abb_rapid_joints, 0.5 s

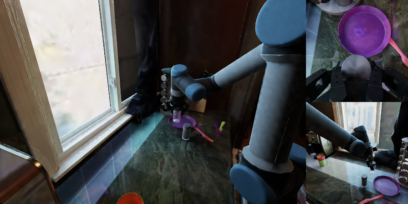R joints -218 -84 124 -144 -103 41, 446 -245 139, 6 -33 -94, -98 -17 0, 39. Camera 240 528 551, 39 -83 -40, -90 -43 1
MoveAbsJ [-217.7,-84.3,123.8,-144.2,-103.0,40.6], vmax, fine, tool0;
g_MoveTo 39.4;

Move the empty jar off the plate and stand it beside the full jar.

MoveAbsJ [-215.0,-90.7,125.8,-139.5,-103.8,43.2], vmax, fine, tool0;
g_MoveTo 0.3;
